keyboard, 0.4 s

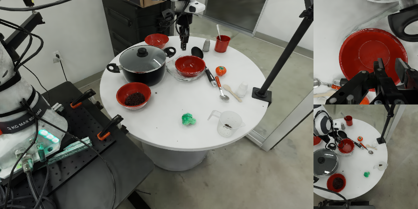R 122 451 782, 2 98 -17, -8 17 98, 25. Camera 594, -3 75 66, 100 4 0

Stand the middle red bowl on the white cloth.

> d23 f14 s37 k2 q4
